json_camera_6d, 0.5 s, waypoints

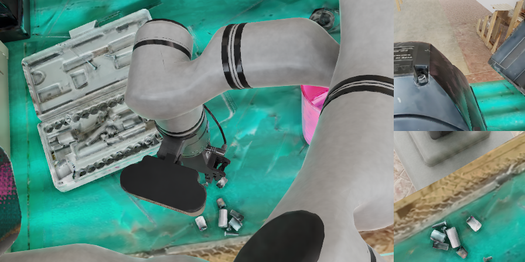R 7 60 860, 13 38 91, -93 -28 25, 18. L -409 -256 694, 12 -53 84, 99 0 -14, 62. Camera 850, -13 -39 -91
{"right": {"position": [0.007, 0.060, 0.860], "rotation": [-0.355, 0.879, -0.318, -0.926, -0.284, 0.250], "gripper": 0.018}, "left": {"position": [-0.409, -0.256, 0.694], "rotation": [-0.073, -0.846, -0.529, 0.990, 0.001, -0.138], "gripper": 0.062}}

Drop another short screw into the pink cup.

{"right": {"position": [0.002, 0.079, 0.861], "rotation": [-0.354, 0.879, -0.319, -0.926, -0.282, 0.252], "gripper": 0.019}, "left": {"position": [-0.409, -0.256, 0.694], "rotation": [-0.072, -0.846, -0.529, 0.990, 0.001, -0.138], "gripper": 0.062}}
